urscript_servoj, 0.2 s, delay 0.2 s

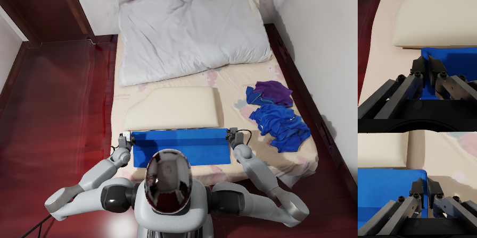R joints -69 25 10 109 70 -22 21, 509 -349 114, 75 7 -65, 9 -100 -1, 9. L joints 76 -27 -11 -122 -72 18 -43, 452 331 114, 76 6 -65, 9 -100 0, 9. Camera -105 -41 1379, 48 3 -87, 5 -100 -1
servoj([-1.2089, 0.4371, 0.1828, 1.9065, 1.2169, -0.3815, 0.3654]) # right
rq_move(232) # right
servoj([1.3316, -0.4773, -0.1872, -2.1224, -1.2649, 0.3085, -0.7551]) # left
rq_move(231) # left

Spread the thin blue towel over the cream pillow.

servoj([-1.1953, 0.4195, 0.2244, 1.9696, 1.2641, -0.4290, 0.4213]) # right
rq_move(255) # right
servoj([1.3484, -0.4393, -0.2786, -2.1667, -1.3246, 0.3460, -0.7615]) # left
rq_move(255) # left
